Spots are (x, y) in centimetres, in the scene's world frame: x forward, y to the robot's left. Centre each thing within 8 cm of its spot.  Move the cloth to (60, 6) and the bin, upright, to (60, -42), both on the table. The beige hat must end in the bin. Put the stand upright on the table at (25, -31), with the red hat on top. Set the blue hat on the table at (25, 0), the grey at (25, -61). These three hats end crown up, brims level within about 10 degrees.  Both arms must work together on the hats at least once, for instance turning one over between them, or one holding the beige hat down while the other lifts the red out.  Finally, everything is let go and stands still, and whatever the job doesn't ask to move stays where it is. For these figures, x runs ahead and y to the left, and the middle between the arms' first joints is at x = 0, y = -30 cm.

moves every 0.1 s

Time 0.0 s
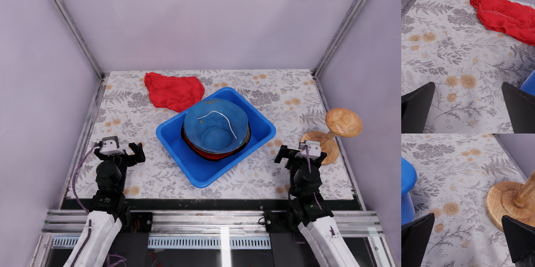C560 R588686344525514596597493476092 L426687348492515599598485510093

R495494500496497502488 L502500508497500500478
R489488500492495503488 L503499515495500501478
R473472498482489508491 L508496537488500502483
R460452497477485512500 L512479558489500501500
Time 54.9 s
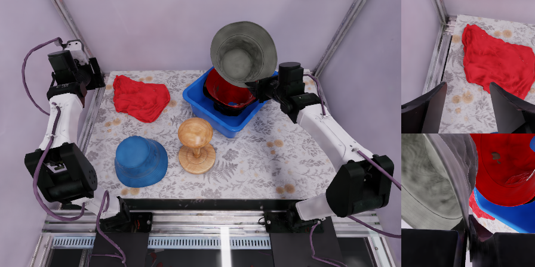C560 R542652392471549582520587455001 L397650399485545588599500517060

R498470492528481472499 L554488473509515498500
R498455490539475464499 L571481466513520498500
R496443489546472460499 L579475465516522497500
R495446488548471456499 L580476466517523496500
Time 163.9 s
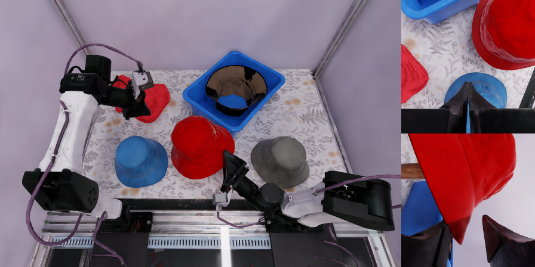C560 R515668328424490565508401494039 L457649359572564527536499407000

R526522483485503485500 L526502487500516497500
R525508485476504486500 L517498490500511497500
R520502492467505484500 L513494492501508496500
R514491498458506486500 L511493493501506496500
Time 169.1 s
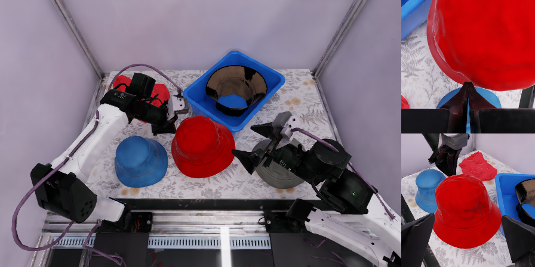C560 R526630324422506563563501578091 L477663350569571512517500402000

L510487494
L506491494
L504496494
L496497496497499501500
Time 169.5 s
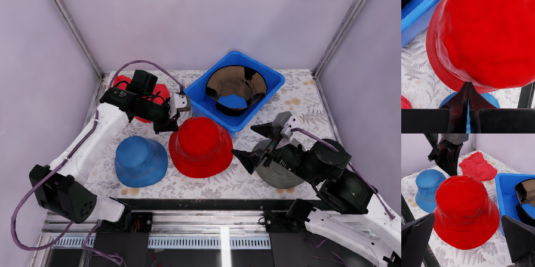C560 R526630324422506563563501578091 L479660349570570513517501402000

L490496497497499502500
L480489499
L473484500
L463474499
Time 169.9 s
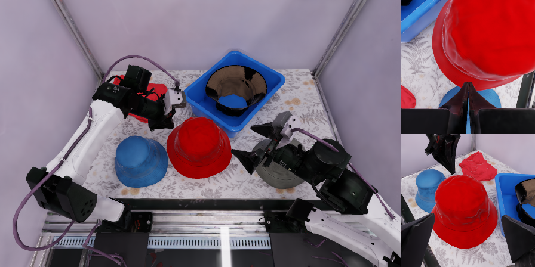C560 R526630324422506563563501578091 L475656350569571515519502402000

L459468494496502500500
L461463486497500495540
L463463480498498489540
L469467471501491477540
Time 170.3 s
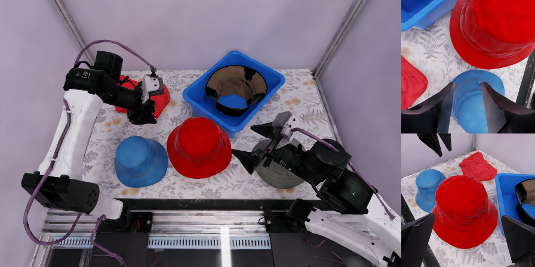C560 R526630324422506563563501578091 L460644353570568522526504404040

L475464467507484467540
L483463465512481461540
L490462470515480459539
L498467484513486465515
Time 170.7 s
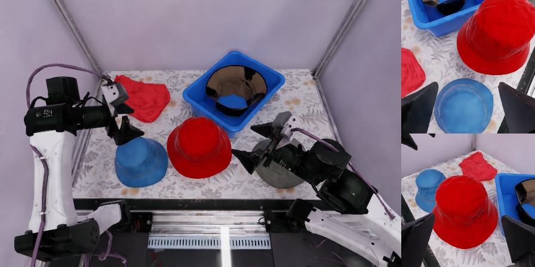C560 R526630324422506563563501578091 L451635341578541547550505414088

L500476496509492472509
L503484503504498481500
L502492505501501488500
L502499505499502492500
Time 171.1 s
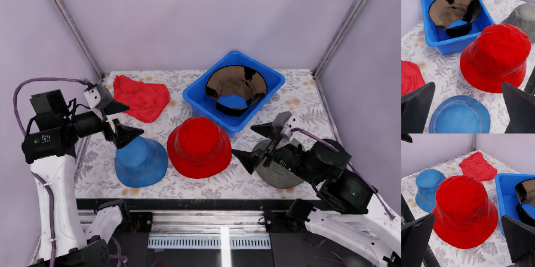C560 R526630324422506563563501578091 L451629341580524554555503417092

L501503503498501495500
L500505502497501496500
L500506501497501496500
L500505500497501497500
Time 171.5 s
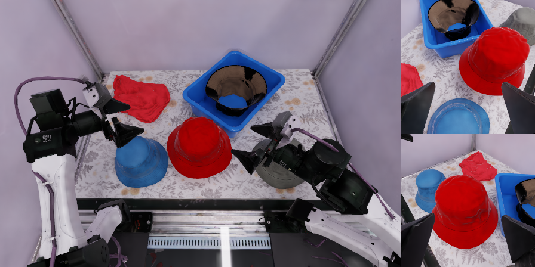C560 R526630324422506563563501578091 L451630341582522554555501416092

L499505501498501498500
L500502501
hold
hold
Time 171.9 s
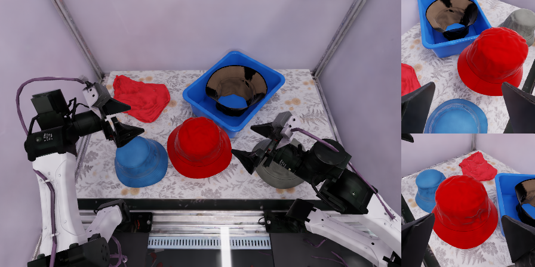C560 R526630324422506563563501578091 L451630341582521553554499416092

hold
hold
hold
hold
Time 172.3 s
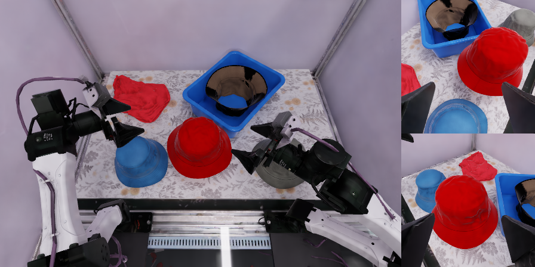C560 R526630324422506563563501578091 L451630341582521553554499416092

hold
hold
hold
hold
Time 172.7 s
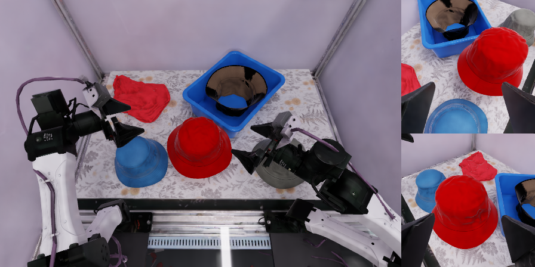C560 R526630324422506563563501578091 L451630341582521553554499416092

hold
hold
hold
hold
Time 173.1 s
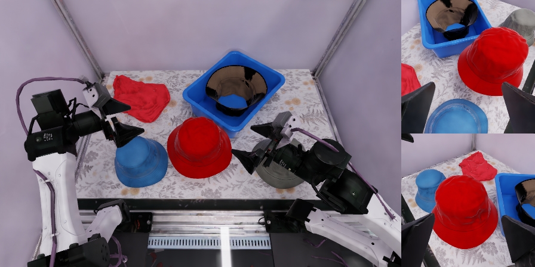C560 R526630324422506563563501578091 L451630341582521553554499416092

done
